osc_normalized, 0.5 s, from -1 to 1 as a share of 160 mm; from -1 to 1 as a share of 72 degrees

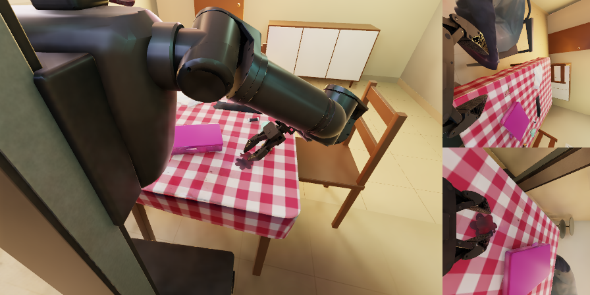R 320 -310 52, -24 69 -68, 95 32 0, 49. L 267 429 202, 74 -35 -57, -40 -91 4, 92. Camera -355 -292 631, 77 10 -63, 13 -99 0

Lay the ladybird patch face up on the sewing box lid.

[0.284, 0.364, 0.084, 0.084, -0.018, -0.112, -0.03, 0.000, 0.000, 0.000, 0.000, 0.000, 0.000, -1.00]
